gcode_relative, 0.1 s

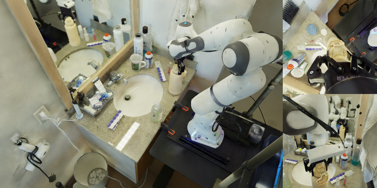R 289 -225 218, -5 1 -100, -70 71 4, 71. Camera -1 673 1193, 32 -50 -81, -84 -54 0

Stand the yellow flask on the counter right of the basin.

G91 G1 X0.2 Y0.4 Z-2.8 A-0.2 B-0.1 C0.0 S31.6
